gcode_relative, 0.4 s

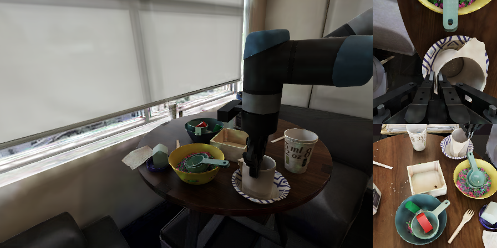R 483 253 105, 0 0 -100, 21 -98 0, 5. Camera 307 622 393, 69 -62 -38, -69 -72 -7

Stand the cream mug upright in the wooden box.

G91 G1 X14.8 Y-14.4 Z54.8 A-0.1 B0.2 C-0.1 S0.0
